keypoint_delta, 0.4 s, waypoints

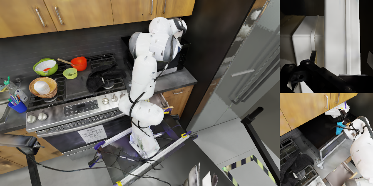R 232 476 1179, -5 0 100, 1 -100 0, 88. Camera 1039, 0 74 68, 100 0 0

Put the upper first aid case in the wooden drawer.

R499500526501505499501496499
